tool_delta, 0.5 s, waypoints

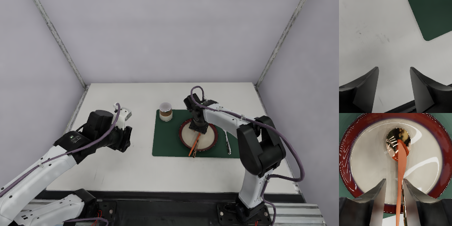R 128 734 469, 18 89 42, 90 2 -44, 30. L -208 634 361, 30 72 63, 90 1 -44, 50. Camera 796, -2 78 62, 100 2 0

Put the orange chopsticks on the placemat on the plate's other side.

R485508519496496499501 L500500500500500500501
